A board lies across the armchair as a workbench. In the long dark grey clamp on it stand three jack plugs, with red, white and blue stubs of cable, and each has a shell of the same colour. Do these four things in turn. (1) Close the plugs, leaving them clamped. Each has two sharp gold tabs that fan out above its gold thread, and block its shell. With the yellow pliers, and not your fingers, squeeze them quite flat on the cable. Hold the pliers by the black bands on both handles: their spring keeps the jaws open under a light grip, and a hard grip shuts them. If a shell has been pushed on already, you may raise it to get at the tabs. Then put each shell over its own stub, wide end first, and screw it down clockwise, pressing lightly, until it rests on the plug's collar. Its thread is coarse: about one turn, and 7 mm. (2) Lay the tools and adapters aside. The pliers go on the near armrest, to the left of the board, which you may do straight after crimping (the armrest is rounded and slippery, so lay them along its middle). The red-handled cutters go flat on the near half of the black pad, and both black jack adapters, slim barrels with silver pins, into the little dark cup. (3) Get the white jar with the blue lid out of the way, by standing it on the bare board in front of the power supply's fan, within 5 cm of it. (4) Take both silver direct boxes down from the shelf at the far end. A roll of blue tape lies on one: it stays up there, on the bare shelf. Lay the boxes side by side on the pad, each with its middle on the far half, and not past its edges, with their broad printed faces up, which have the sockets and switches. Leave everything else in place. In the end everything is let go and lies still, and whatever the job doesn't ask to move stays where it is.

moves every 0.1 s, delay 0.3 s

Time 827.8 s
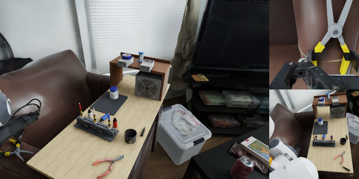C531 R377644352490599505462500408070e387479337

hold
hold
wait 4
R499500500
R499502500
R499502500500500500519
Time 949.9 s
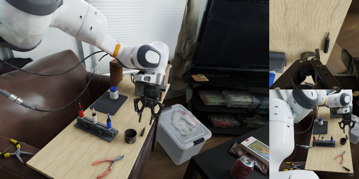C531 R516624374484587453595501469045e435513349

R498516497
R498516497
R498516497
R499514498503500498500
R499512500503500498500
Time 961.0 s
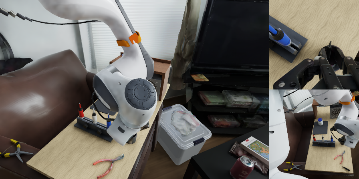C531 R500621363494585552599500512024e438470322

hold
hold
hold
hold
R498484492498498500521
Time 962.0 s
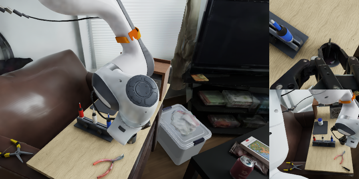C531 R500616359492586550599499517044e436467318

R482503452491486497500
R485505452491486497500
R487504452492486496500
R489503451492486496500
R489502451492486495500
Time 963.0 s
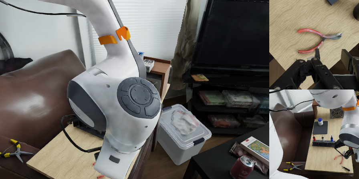C531 R489616323484593532589499546045e433459307

R499499475496492496500
R499499476496492497500
R501499477496493497500
R502499480496494497500
R503499483497495497500
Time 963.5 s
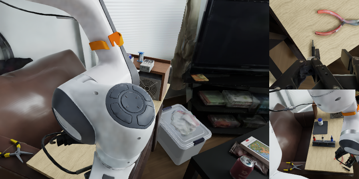C531 R485617312483595525583500556045e433457304

R504499485497496497500
R504499486497496497500
R505499486497496497500
R505498487497496497500
R506498489498497498500
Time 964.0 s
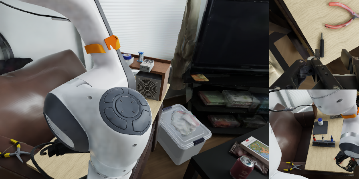C531 R484618307483596522580501560045e433457303

R506498492498498498500
R507498494499498498500
R507498495499498498500
R507498495
R507498496
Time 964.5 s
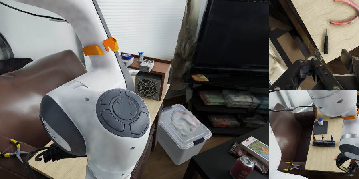C531 R483618305483596520579501562045e433457303

R507498497
R505498498
R503499499
R502499500
hold
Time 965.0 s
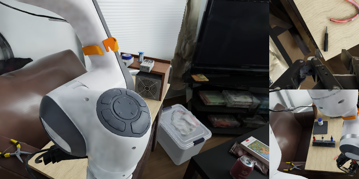C531 R484617303484597519578500563045e433457302

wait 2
R498512503
R497522504500502500500
R496529506
R497527502
R499528501
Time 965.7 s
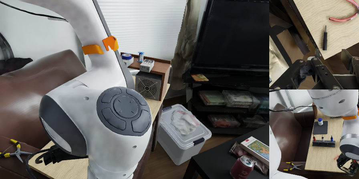C531 R484618304484597521578499563045e433457303

R500526502
R501524502
R501523502
R501521502
R501520502
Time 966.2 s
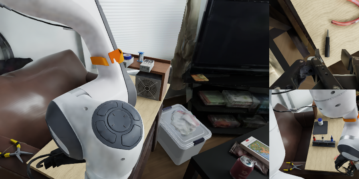C531 R482624305484596521578500562045e437461308

R501519502499501499500
R501519502
R501517501
R501514500
R502512500
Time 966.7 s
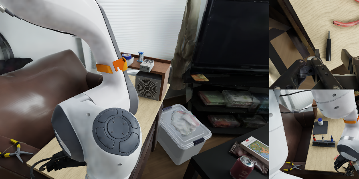C531 R482628306484597521578500562045e439464311

R502510500
R502509501
R501509501
R501508500
R501506499
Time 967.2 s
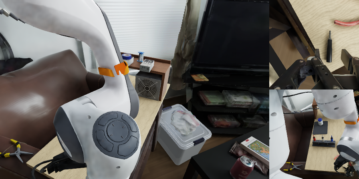C531 R482630306484597520579500562045e441466313

R501504499
hold
hold
R500498501
R500498501
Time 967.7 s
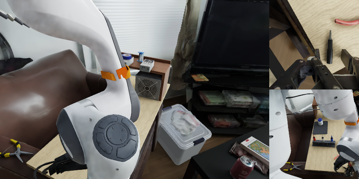C531 R482632306485597520579500562045e442467314

R500498501
R500498501
R499498501
R499498501
R499498501
R499498501
R499498501500501500460
R499498501500501500460
R499498501500501500460
R500498501500501500467
R499499500500501501477
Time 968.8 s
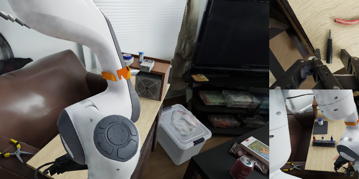C531 R482632306485597519579500562033e442468315

R499500499499501501486
R499500499499501501490
R499500499499500501490
R499500499500500501490
hold
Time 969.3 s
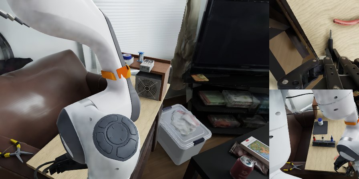C531 R482632306485597520579500561010e442467314

hold
hold
hold
R499477499
R499453500
R500433506
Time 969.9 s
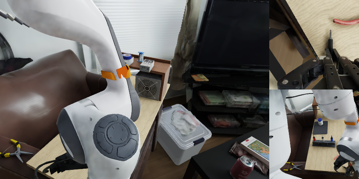C531 R482632306485597520579500561010e440465312

R498420515503501499490
R496433527499504496490
R496451535494507493490
R498473542488509491490
R502489544483510490490
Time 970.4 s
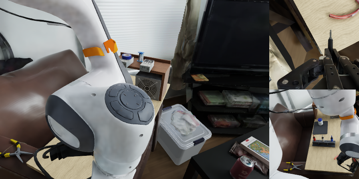C531 R486613304484598513579504561010e431456302

R509499542480511490490
R515503539477511490490
R523505536475511489490
R527505534473511489490
R529505534472511489490
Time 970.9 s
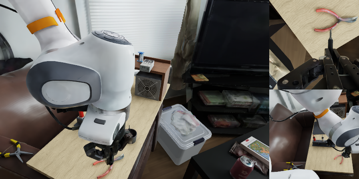C531 R486605321495600497586506550010e421451295

R530505534471511489490
R531504535471510488490
R531504536471510488490
R530504538471509488490
R528505540471509489490
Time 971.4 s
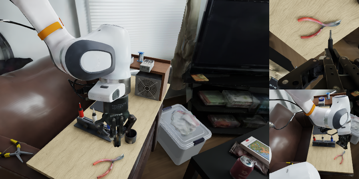C531 R491606335503595470594508534010e415460317

R522506530478506492490e495557554
R519507529480505493490e500556546
R516506526481505494490
R514505526483506495490
R512505523487504497490
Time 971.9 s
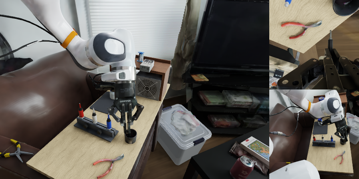C531 R498606346509583444598504522010e410476337

R510510520489503498490
R507512517491503499490
R505513515492503500490
R503513515493502500490
R502513515494502501490
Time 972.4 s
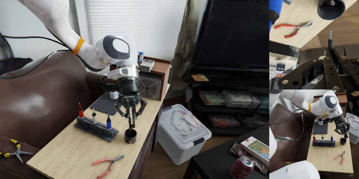C531 R502606352511573432599500515010e411489346

R501513515494502501490
R500514515494502501490
R499513513495501501490
R498511511497501502490
R497509509498500503490
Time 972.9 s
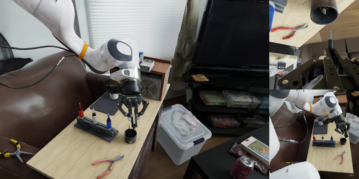C531 R504608355511568427599498512010e412495349

R496508508498500503490
R495507508499501503490
R494507508499501504490
R495507507499500503490
R497506505
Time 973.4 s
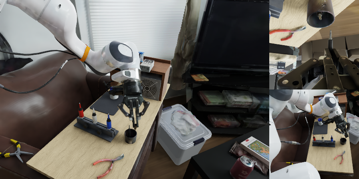C531 R505609356511566426599497512010e414499351

R498504503
R499502501
hold
hold
hold
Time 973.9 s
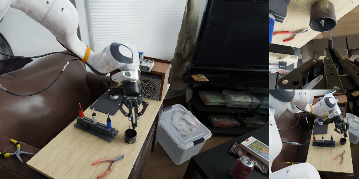C531 R504611357510565425599499512010e415501351

hold
hold
hold
hold
R500504499
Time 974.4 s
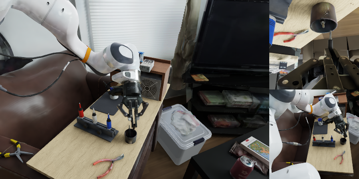C531 R504611358509566425599500512010e415501351

R499509499
R499513499
R500516498
R500517499
R502514500
R503514501
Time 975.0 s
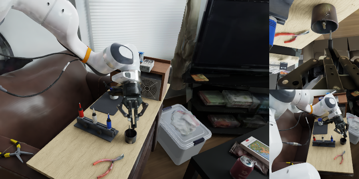C531 R503612357508566425599501511010e415502351

R504515502
R504516503
R504517503
R505514503
R505512503
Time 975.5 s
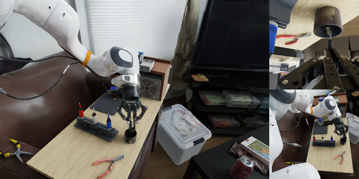C531 R503615356507565424599501511010e415504352

R505509504
R504508504
R503507503
R502504502
R501502501
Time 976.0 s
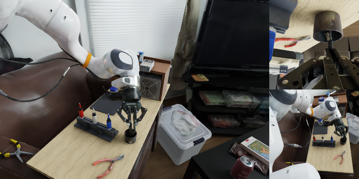C531 R503617357508565425599501512010e415505352

hold
hold
hold
hold
hold
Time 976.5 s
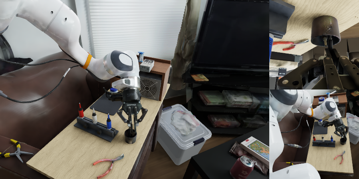C531 R504619357509566425599500512010e416506352

R500499499500500500514
R500499499500500500514
R500499499500500500514
R500499499500500500506
hold
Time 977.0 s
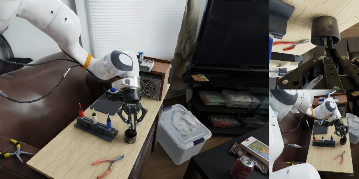C531 R504619357509566425599500512018e416506352

hold
hold
hold
hold
hold
